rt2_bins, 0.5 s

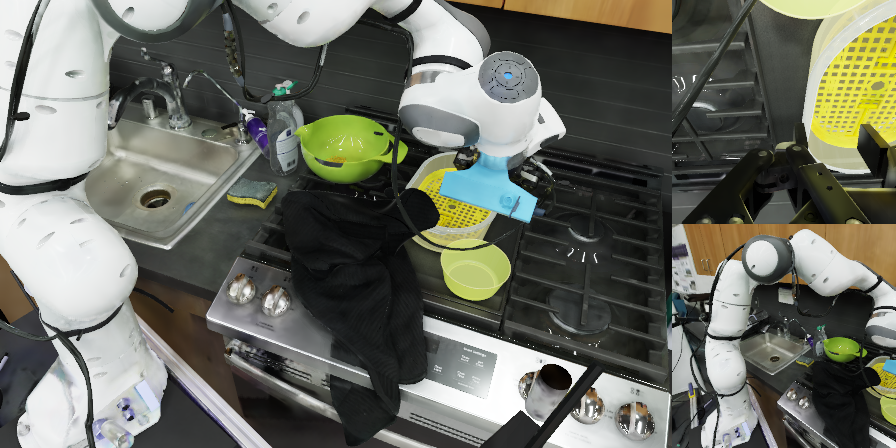R 615 -286 226, 48 13 -87, -22 97 2, 44. Camera -135 -565 816, 56 49 -67, 65 -76 0

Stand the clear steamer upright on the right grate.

0 142 131 102 127 127 129 127
